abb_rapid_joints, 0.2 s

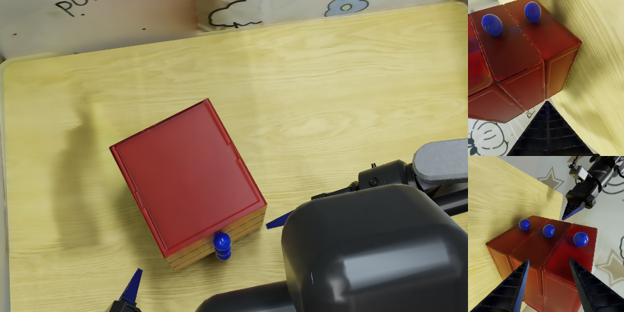R joints -52 -73 86 -124 28 -14 -115, 208 -3 167, -8 88 -47, -13 46 88, 59. L joints 53 24 8 -115 -53 -43 133, 183 253 104, 77 -50 -40, -16 45 -88, 0. Camera 48 109 1266, 26 -6 -96, -21 -98 0
T_ROB_R: MoveAbsJ [-52.1,-73.3,86.0,-124.3,28.2,-14.2,-115.2], vmax, fine, tool0;
T_ROB_R: g_MoveTo 58.9;
T_ROB_L: MoveAbsJ [53.3,24.2,7.7,-115.1,-52.6,-42.8,133.3], vmax, fine, tool0;
T_ROB_L: g_MoveTo 0.0;

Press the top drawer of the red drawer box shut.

T_ROB_R: MoveAbsJ [-49.4,-76.9,82.9,-124.2,26.9,-18.2,-116.9], vmax, fine, tool0;
T_ROB_R: g_MoveTo 60.0;
